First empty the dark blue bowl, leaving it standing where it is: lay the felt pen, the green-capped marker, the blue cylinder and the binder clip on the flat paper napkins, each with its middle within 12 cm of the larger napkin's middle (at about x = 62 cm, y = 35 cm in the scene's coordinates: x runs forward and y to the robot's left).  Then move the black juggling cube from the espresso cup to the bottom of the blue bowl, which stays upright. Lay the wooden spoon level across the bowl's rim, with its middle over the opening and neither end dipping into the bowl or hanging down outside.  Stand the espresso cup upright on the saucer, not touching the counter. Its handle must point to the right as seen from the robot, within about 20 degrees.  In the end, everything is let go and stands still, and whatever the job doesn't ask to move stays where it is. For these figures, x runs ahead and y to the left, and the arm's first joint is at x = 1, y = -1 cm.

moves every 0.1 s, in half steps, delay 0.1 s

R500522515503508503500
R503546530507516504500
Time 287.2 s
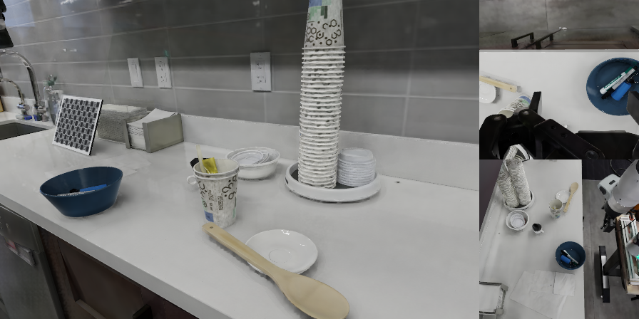C519 R402502388524597489425525561088e341444284

R504588557512528509460
R504620578515540512460
R506646593515548514460
R509658600514554516460
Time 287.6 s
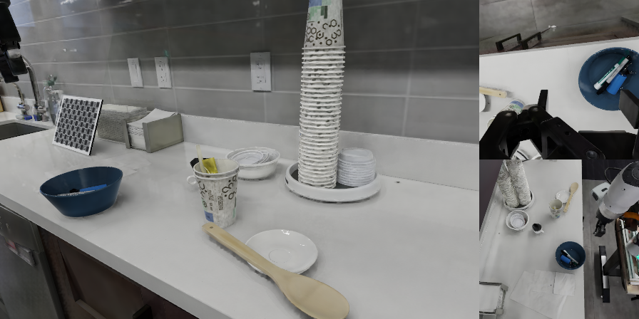C519 R402516397518598493434517573066e345441291

R510664604514558518466
R509664606515558521476
R508660602513556522486
R505656597511554521500
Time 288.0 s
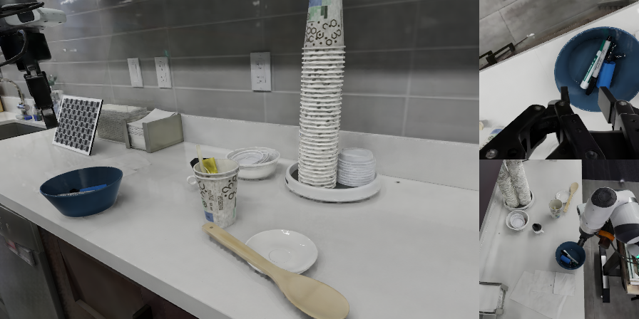C519 R403537410509600496452508588034e353438305

R503634573508542517500
R502612556505530514500
R499568535502518509500
R500530523501512504500
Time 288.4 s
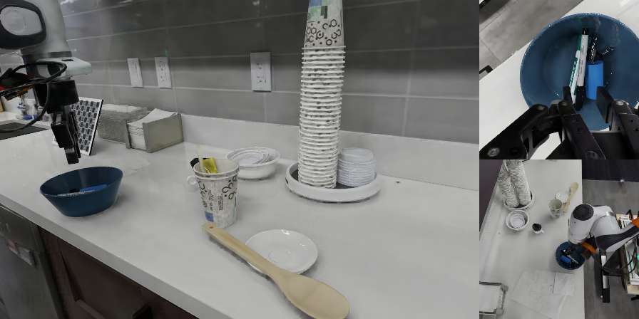C519 R404557420501600499469501595032e365438319

R502504515502508501500
R502492509
R503492505
R501494502
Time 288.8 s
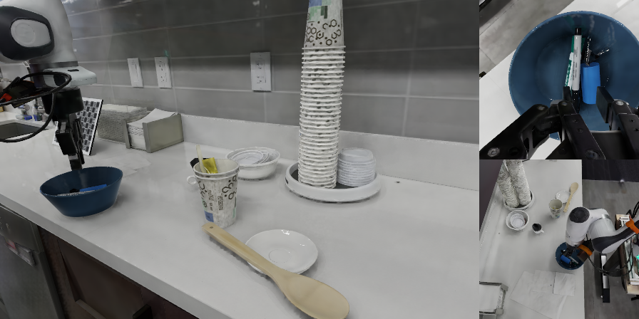C519 R404560422499600500472500596032e368438323

R502494501
R502496499
R502496499
hold
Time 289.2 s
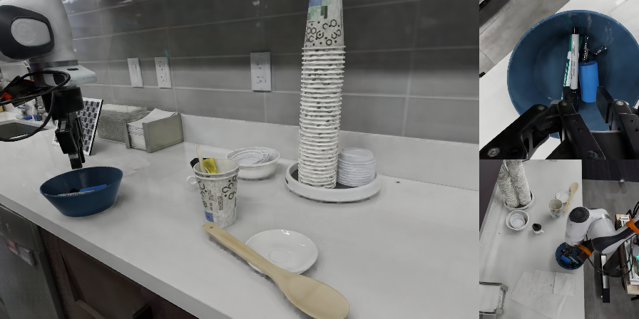C519 R404560422499600500473500596032e368438323

hold
hold
hold
hold
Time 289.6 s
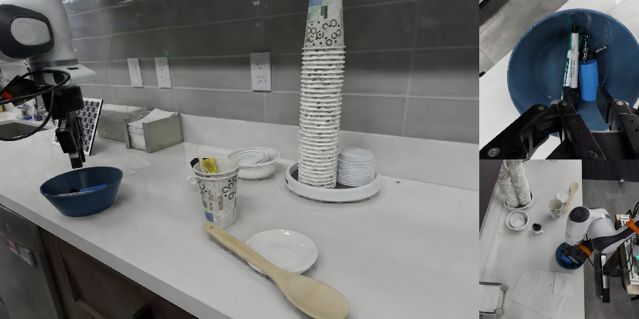C519 R404559422500600500474500596032e368438323

hold
R499502496
R502512492510498503500
R506520487519498505500
R507546483527496509500
R508566477530494510500
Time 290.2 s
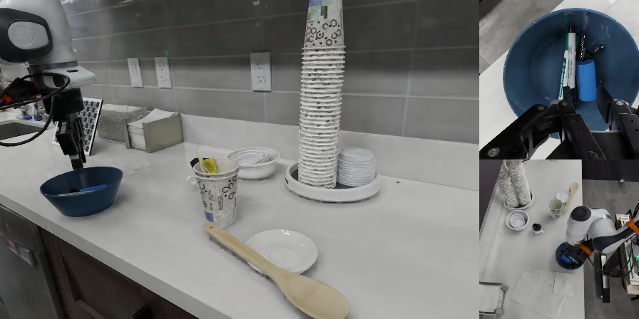C519 R404562423498600507474493596032e368438322

R507578483521494506500
R504582491514496504500
R499568502506496502500
R497556512503496503500
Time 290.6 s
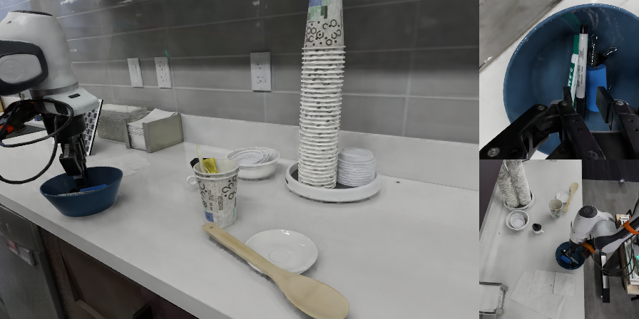C519 R405572420496599515474484595032e369438323

R496546514503496503500
R496538514501494502500
R496528509501494502500
R494520507502494501500
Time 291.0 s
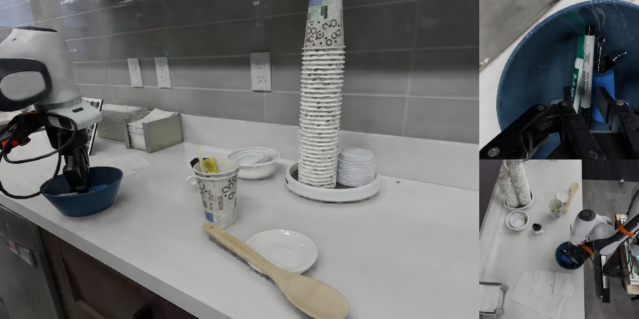C519 R405576421496599516474483595032e372439326

R497512505
R497510505
R495510505
R495510503
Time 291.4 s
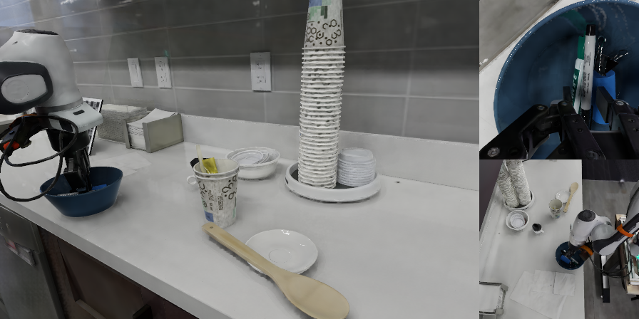C519 R405577421496599516474483595032e373439327

R495510503
R495510503
R498506501499498502469
R500504500499500502469
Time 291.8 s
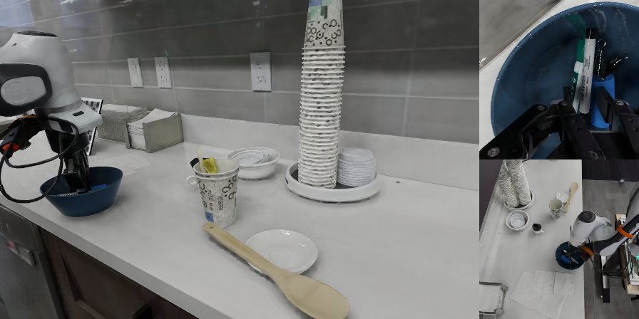C519 R405578421496598517472483594030e373440328

R501504498499500502472
R501504498499500502482
R500500500499500502491
R500500500499500502491
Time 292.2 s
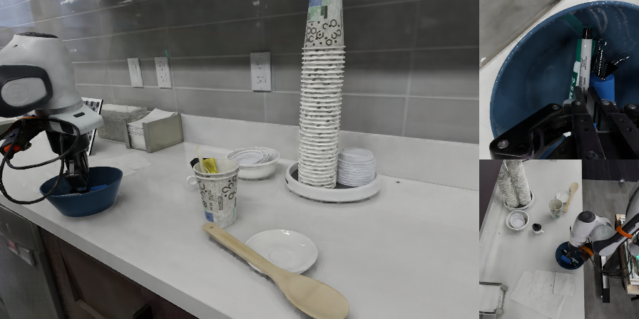C519 R405578421495598517472482594010e373440328

R500500500498500501491
hold
R501472496
R502446492
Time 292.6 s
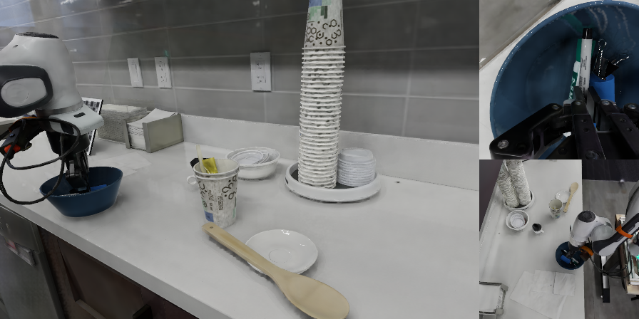C519 R405578421495598517472482594010e373439327

R497400503500498500491
R492358514501496498491
R467374564501488496491
R444406609501484496491
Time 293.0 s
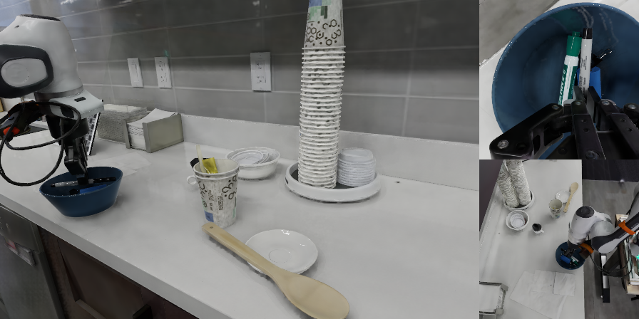C519 R404568423493599516471483594010e370439325

R429454645501480498491
R423492666498480499491
R426520677496480501491
R432534687496482501491
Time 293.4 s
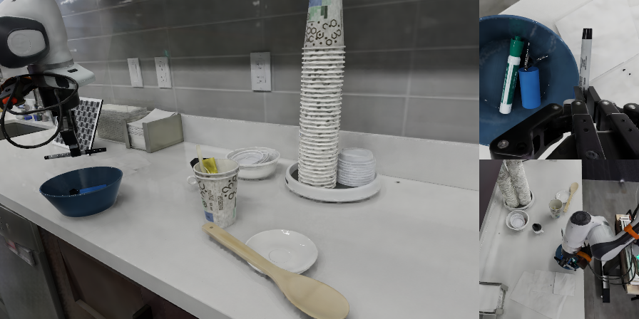C519 R392559444493598517458482589010e372441331

R433544689496482501491
R435550692498482501491
R436558694498482501491
R440562697498484501491
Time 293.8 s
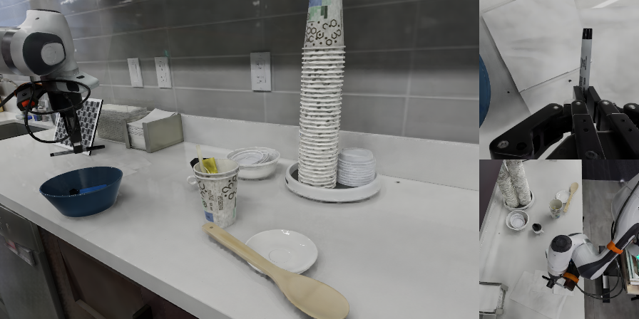C519 R382565466491598515448483584009e380450349

R451574675498488499491
R464582652500492500491
R482576607
R498562572
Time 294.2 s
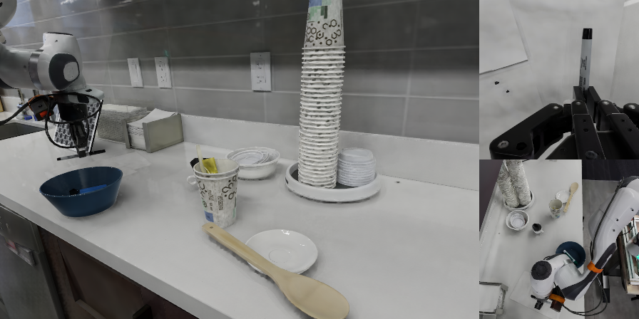C519 R372576488488598513441482578009e383466367

R507540543
R511522530502504494491
R511504521502504494491
R510498515500504494491
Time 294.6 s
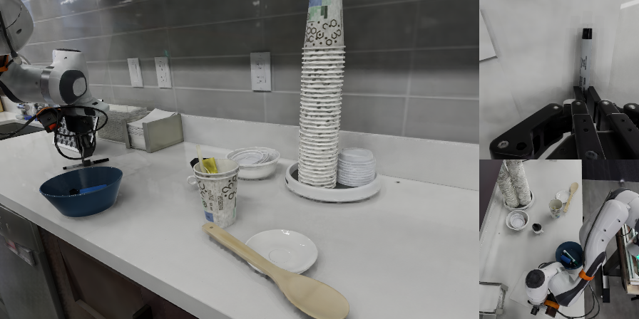C519 R371584494487598513440482578010e384475374

R510498503499506496519
R510496494499506496519
R510496492499506496518
R508494494499506496509
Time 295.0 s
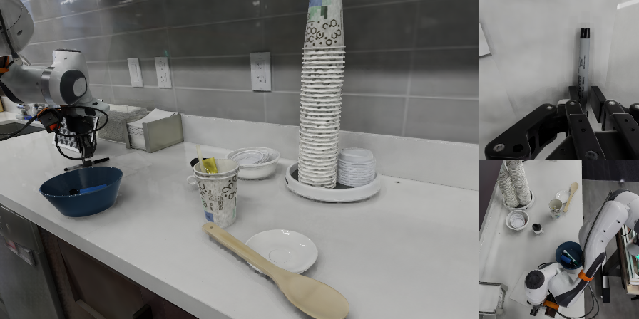C519 R371585495487598513440482578024e383475375

R508494492499506496500
R508494492499506496500
R508494492499506496500
R508494492499506496500
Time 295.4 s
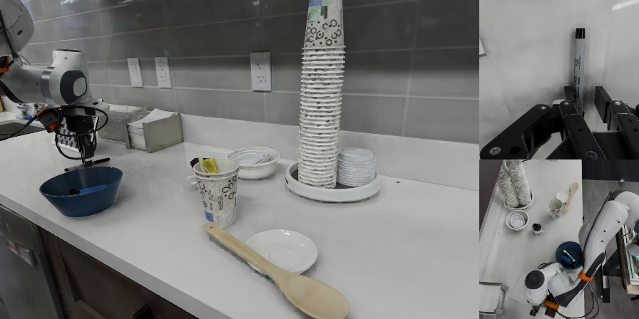C519 R371585495487598513440482578028e383475375

R508494492
R506494493
R504494493
R503494495
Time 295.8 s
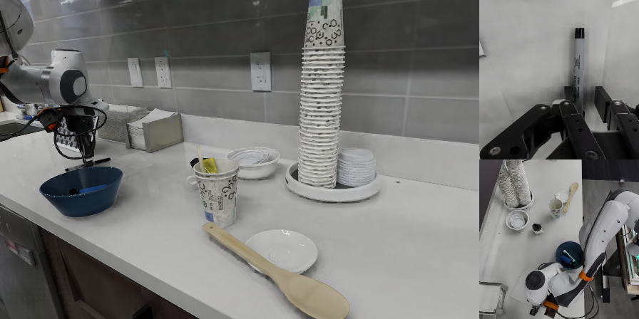C519 R372585494489599513441483579028e383475375

R503494497
R502496499
R502496501
R501496502
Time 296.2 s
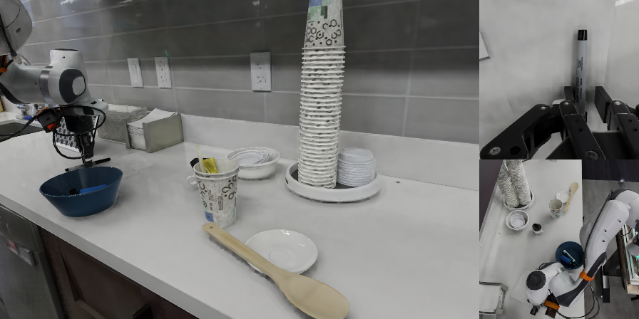C519 R372584493490599513441484579028e383474374

hold
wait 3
R502478494
R505454489500498500500
R516426457501490498500
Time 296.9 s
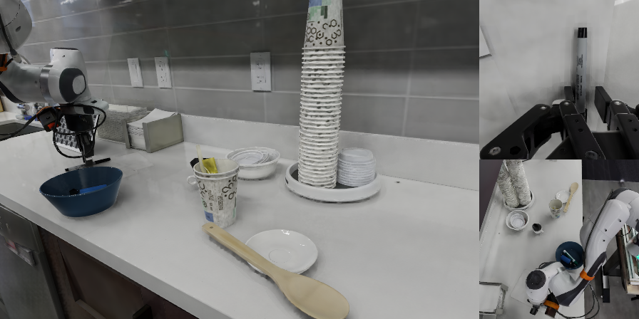C519 R373583494490599514442483579028e383473373

R523408421501482496500
R531414376502470492513
R538428342503462488513
R539442320503458488510
